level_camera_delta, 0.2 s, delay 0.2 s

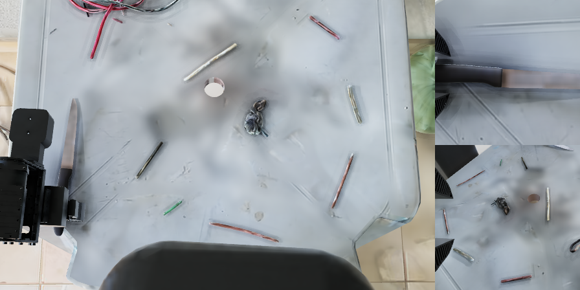R 234 624 351, -38 81 -44, 67 57 47, 44. L -235 840 61, 0 100 0, 100 0 -4, 40. Camera 851, 2 98 20, 100 -2 0

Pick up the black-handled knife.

R500500500500500500499 L499498500501500501460
